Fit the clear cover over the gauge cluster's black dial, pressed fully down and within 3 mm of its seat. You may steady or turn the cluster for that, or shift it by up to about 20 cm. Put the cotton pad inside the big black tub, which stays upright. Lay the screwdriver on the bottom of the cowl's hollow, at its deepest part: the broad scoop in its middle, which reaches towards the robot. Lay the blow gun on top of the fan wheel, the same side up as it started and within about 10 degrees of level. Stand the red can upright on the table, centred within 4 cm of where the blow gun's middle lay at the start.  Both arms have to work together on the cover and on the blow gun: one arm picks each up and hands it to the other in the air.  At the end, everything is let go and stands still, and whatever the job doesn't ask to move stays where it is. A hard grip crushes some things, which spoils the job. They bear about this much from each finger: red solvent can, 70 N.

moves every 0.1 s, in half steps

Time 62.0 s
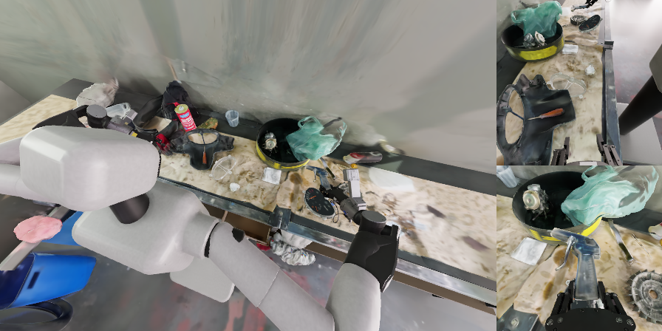C558 R589668323495565576600502504039e539606217 L388659372572568490486500401046e306600305

R540492426497512495490e474490467
R522494455498508498490e483494481
R510498479e493496493
R503502492
hold
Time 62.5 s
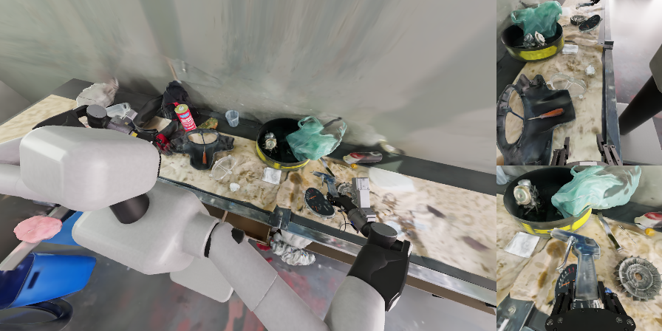C558 R593667315500565576600500500039e535605213 L388659372572568490486500401046e306600306

hold
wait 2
R529514499500508500490 L529498509497496493478
R557526502500516500490 L558496519494492489478
R566532506500518500490 L574498520494490487486
R537518507500510500490 L545498510498494491500
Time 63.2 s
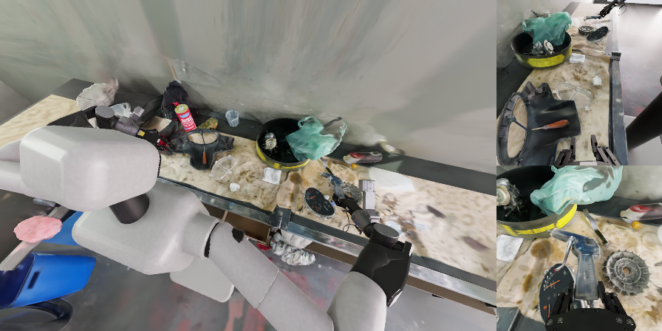C558 R603671315507565575599501490039e538606217 L398658375577563492492498400026e307604310

R540518505500510500490 L543498508496496491500
R555524508500516500490 L560498517494490489500
R566532508500518500490 L574500520492490486500
R537518507500510500490 L543502508496496491500
R540518505500510500490 L543502508495496493500
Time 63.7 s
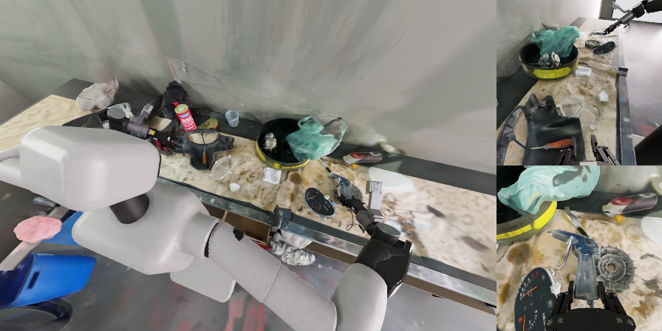C558 R615677316516565574598501478039e543608223 L410657379583555495498494400026e308608317

R556524506500516500490 L559504513494490491500
R566532506500518498490 L573502511492490488500
R559530509500516498490 L572510505489492492500
R554532506498516500490 L575514502489492494500
R550530507500514500490 L574514497489494496500
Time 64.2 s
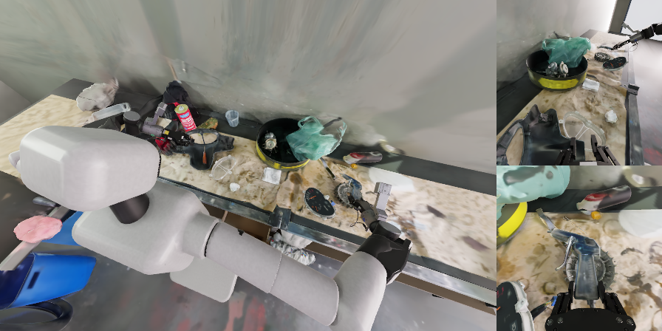C558 R630684317527564571593501463039e547610232 L428658382587549499507486401026e312615326

R534530504500508500490 L571518491488494500500
R520532502 L571520489487494502500
R514530501498504500490 L572518487487496502500
R506530499 L568524482489496506500
R500530500 L567530476490498510500
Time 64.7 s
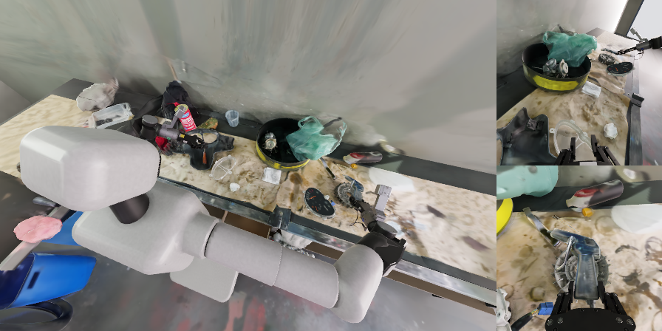C558 R635690318531564570591501459039e550611239 L444664380585553499514476404026e320624336

R498530500 L560528472492498509500
R500530500 L552532469494500513500
R500530500 L548544462494502519500
R498528500 L546538462495502517500
R498530500 L536542458496502522500
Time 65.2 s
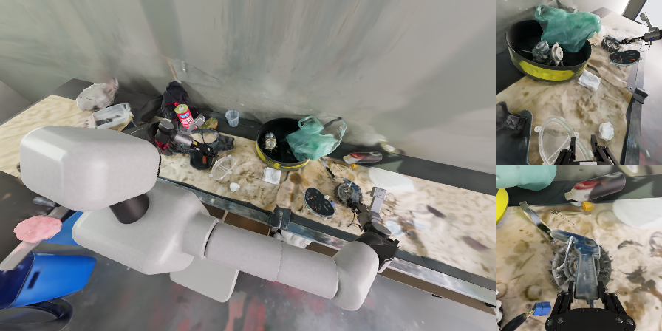C558 R635696318531564570591501459039e551613243 L456673372576565497519473406026e330631345

R498532500 L530548457499504526500
R496530497 L528538460500506520500
R496516497498498502514 L517540462502506523500
R498506500498498502514 L505550462504508531500
R499474496498500500531 L500542465507508528500e541484532
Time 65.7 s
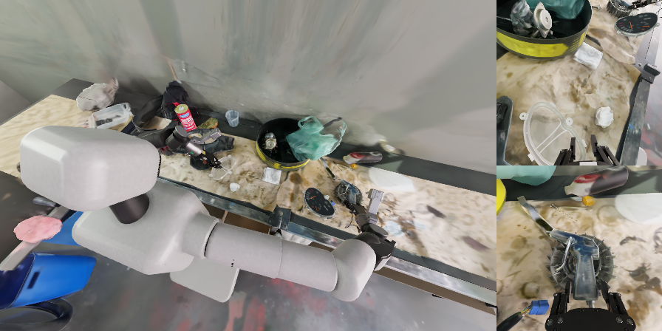C558 R634700317530566569592501460053e551614245 L459685363558581495521480404026e342635352

R494444491500500500521 L494530479509508520500e527470527
R498420489504502499512 L486526487511508520500
R499442494 L492518488505504515500
R495444493 L492518486506504513500e519472520
R490446488 L488522488507506516500e520462522
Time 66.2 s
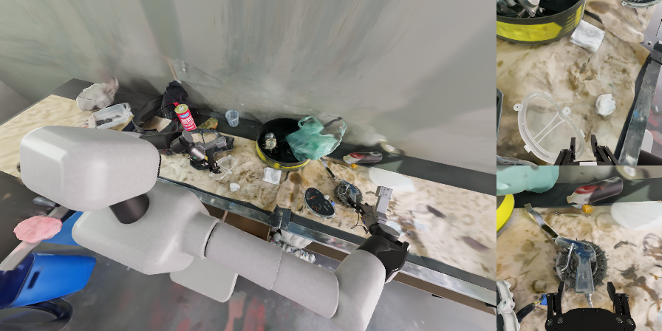C558 R633686314530566569591500460069e548610234 L456691359545589498519488403026e347629357

R494442489 L487520492509506516500
R494454491 L491514492506504511500
R495464493 L494512491504504509500e517468515
R496478497 L497508495503502507500e514460515
R498492502 L494510499506504509500
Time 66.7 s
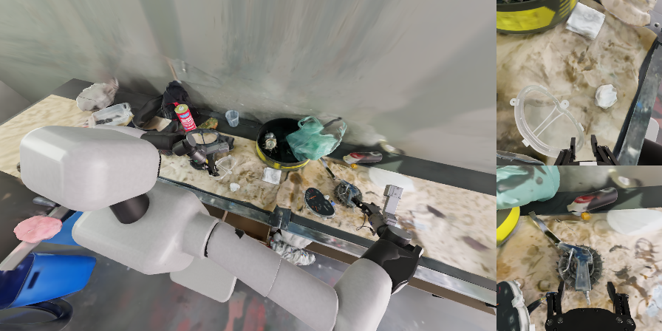C558 R632678311531565570591500459069e545609227 L454694357536593501517494402026e351622361

L491514496506504511500
L491516492504504511500e522468512
L495514495504502509500e524458515
L492512499504502509500
L492512499504504509500
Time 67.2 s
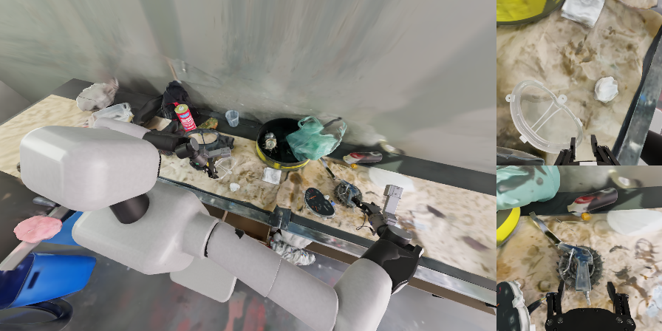C558 R632677312531565570591500459069e545609227 L452697355529596503514499401026e356616363

L492512499504504509500
L496508499503502505500e521464508
L498504502e515466507
L497502506
hold
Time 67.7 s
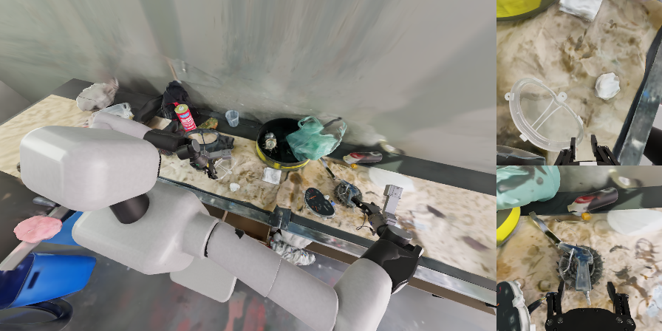C558 R632677312531565570591500459069e545609228 L452698355526596504513501401026e359612364

hold
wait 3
R483502517498492500500e501500504
R438514562494474499500e507498516
R373528617490450500500e515496531
R299548652486428499500e520500544
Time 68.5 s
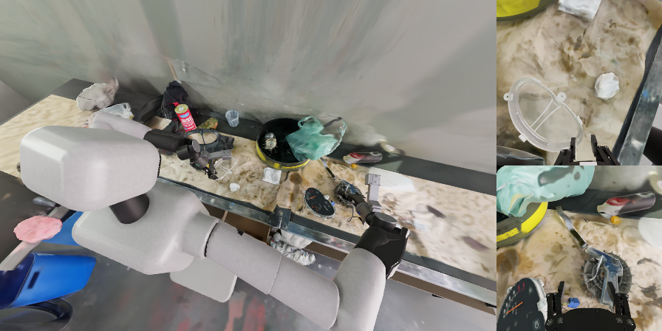C558 R614681327514569571599498484069e547609231 L452698355526596504513501401026e359612364

R236564655486410501500e521506553
R321544589491442502500e514506535
R299546567493438505500e512512537
R217556556491412502500e514524545
R278536545497436508500e510520536
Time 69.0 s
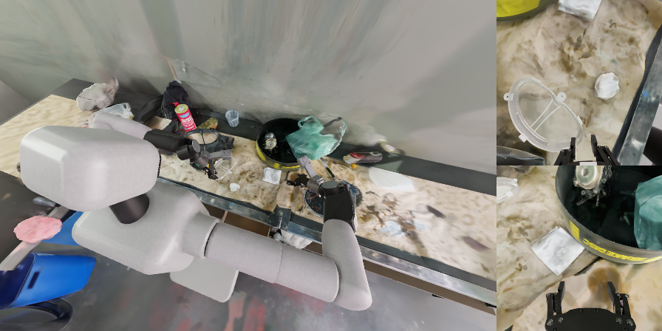C558 R554694350467574558587500549069e551612242 L452698355526596504513501401026e359612364

R287526510499440508500e506526532
R239528480501420504500e504538533
R296518483502442509500e503532527
R332510463502452509500e501532518
R324502449507444507500e498536520
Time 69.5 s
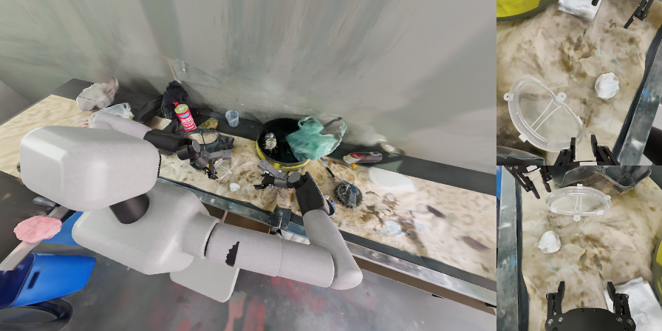C558 R505697345439572534550501587069e552619248 L452698355526596504513501401026e359612364

R321492447508446512500e496538520
R399494463505470507500e498524510
R460496485501488504500e499510504
R492500497
hold
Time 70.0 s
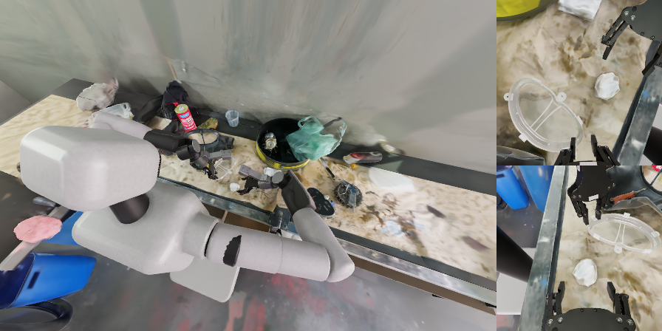C558 R487696339431568523531500595069e551624251 L452698355526596504513501401026e359612364

hold
hold
R493512505 L500510500
R484524507 L500522500
R479532506 L499528496
R479534504 L501530494e515492505
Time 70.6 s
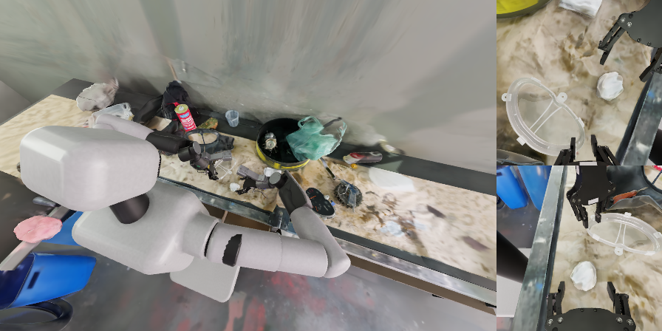C558 R484701341431568523531499595069e551627253 L452703355526596504513501401026e360614365

R477532504 L501530494e519488506
R477532504 L498526500
R479532504 L500526500
R479534504 L501528496
R479534504 L499530496
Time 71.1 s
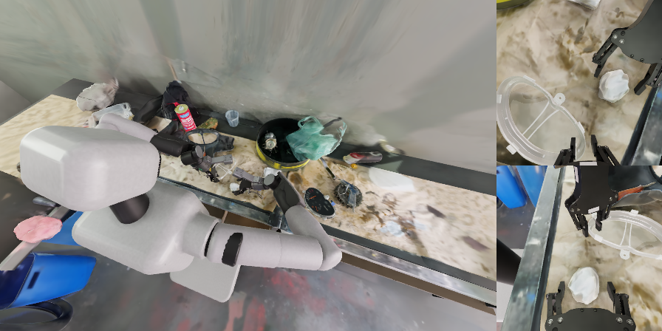C558 R478708343431568524531499595069e550632257 L452709356526596505513501401026e362614365

R479532504 L499530496
R487520502498500500460 L499518496498498502475
R494510499498500500460 L499506494498498502475
R500504498498500500460 L500500498498500500487
R500502498500500500460
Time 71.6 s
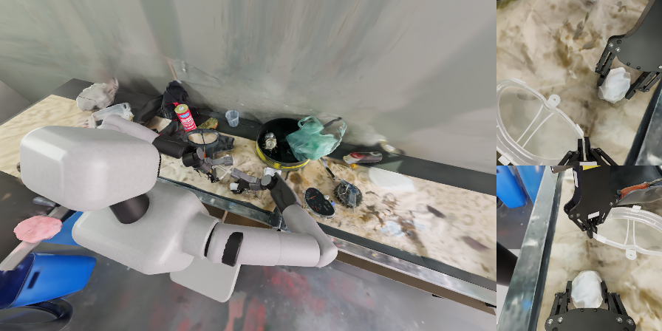C558 R476711343430568523531500595046e549635259 L452712355526597504514500401003e363616365

R500502498500500500460
R500502498500500500460
R502472498 L513486498
R502442498 L527472497
R503446505 L526474501e523478506
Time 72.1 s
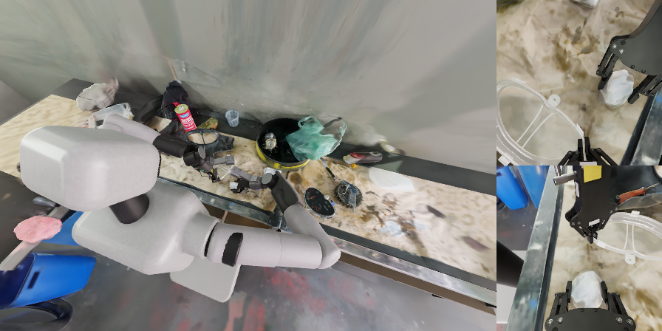C558 R476705343430568522531500595046e550632257 L455710354525597503514499401003e365615366

R509446508502506498490 L524472504e522474504
R515436507500512500490 L522468502
R515440509502508500490 L522470502
R523436508502512498490 L519452508
R529418509502518498490 L514432513
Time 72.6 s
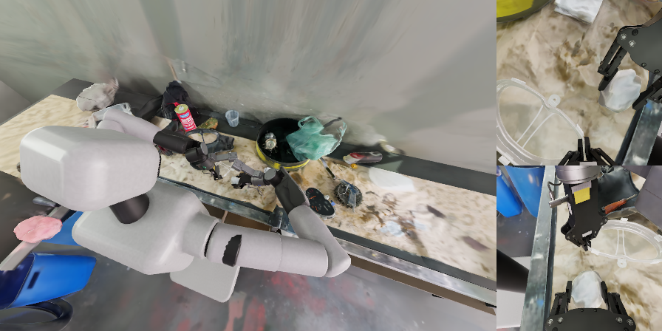C558 R480691344433568529541502591046e551625253 L458701355525597502514499401003e368609366

R534406512502520498490 L513416519
R534408512502520498490 L509412520e497428493
R521444510502512498490 L507432518e499432492
R508480503 L503454515
R500496500 L499472504
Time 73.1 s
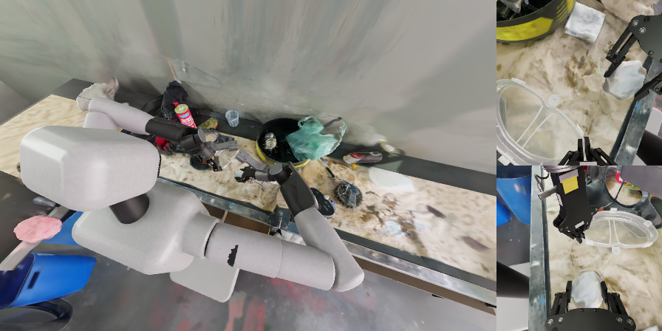C558 R485677346437568536550501586046e552617247 L460686358525597504514500401003e368596365

L502478502
L504480503e505466493
L504482501e507462493
L501484506
L499484504
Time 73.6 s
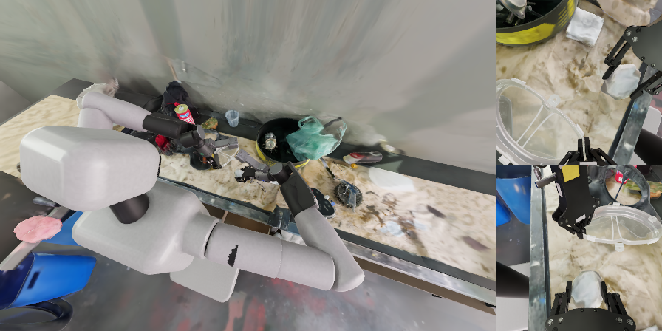C558 R485677346437568536550501586046e552617247 L460682359526597504514500401003e368591364

L500484502
L502488502e505474493
L504494501e507476493
hold
hold
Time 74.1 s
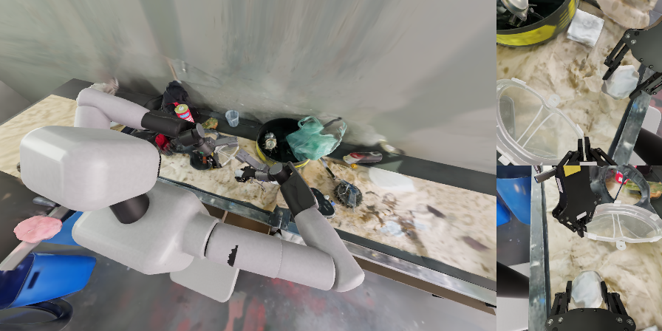C558 R485677346437568536550501586046e552617247 L460680359526597504514500401003e369587363

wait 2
R510500514500506500490e501502504
R539502554500522500490e501510514
R581506600496542499490e504522533
R618510634494558499490e505526552
R644510644490566498490e502524567
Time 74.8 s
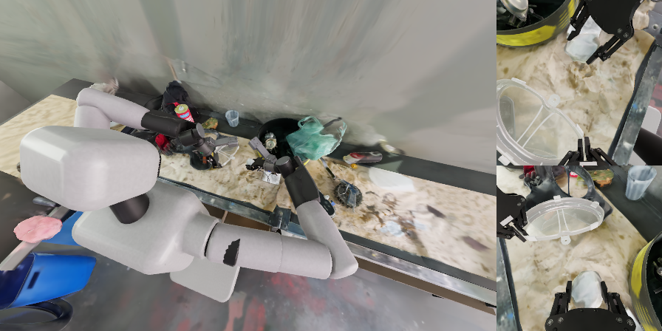C558 R504678367453570553577503564046e552620254 L460680359526597504514500401003e369587363

R660512637485568495490e500520579
R661508621483566493490e496510587
R651504597479562490490e494498588
R634496569478552488490e491486584
R609486549480540488490e489480573
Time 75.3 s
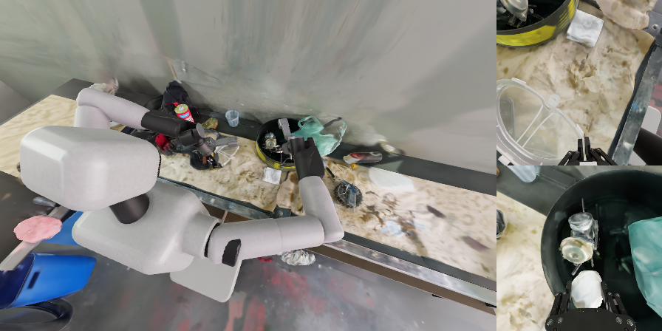C558 R542681391490583554599503514046e551621274 L460680359526597504514500401003e369587363

R581482533486530489490e490480557
R545486519491518494490e493486535
R517494507496506497490e497494516
R504500503
hold
